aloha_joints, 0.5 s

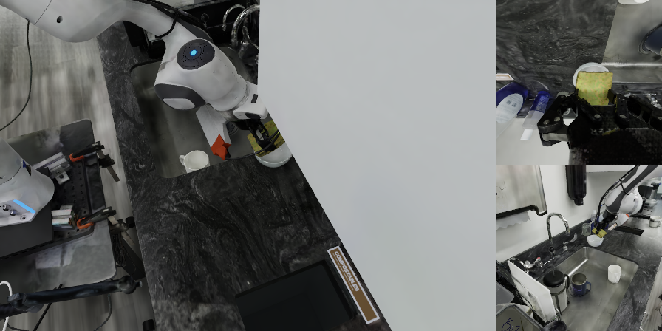R joints -9 20 -5 -119 25 164 -37, 671 -170 110, 45 -1 -89, 0 100 -1, 68. Camera 423 -670 800, 20 52 -83, 93 -36 0
[-0.150, 0.355, -0.093, -2.079, 0.439, 2.867, -0.650, 0.77]

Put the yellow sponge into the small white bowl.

[-0.144, 0.419, -0.060, -2.046, 0.506, 3.014, -0.608, 0.31]
